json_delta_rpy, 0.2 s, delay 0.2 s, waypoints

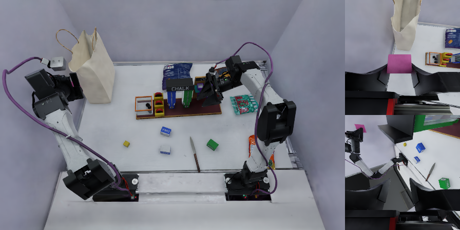R 303 -90 249, -9 88 -46, 1 -46 -89, 59. L 308 449 325, 84 15 -52, 17 -99 -1, 57. Camera -171 40 954, 49 0 -87, -1 -100 0

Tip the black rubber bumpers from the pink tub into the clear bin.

{"right": {"position": {"x": -0.3, "y": 0.0, "z": -0.5}, "rotation": {"roll": 0.0, "pitch": -0.2, "yaw": -0.1}}, "left": {"position": {"x": -55.0, "y": -13.1, "z": -47.0}, "rotation": {"roll": 0.9, "pitch": 12.0, "yaw": 2.1}, "grip": 0.53}}
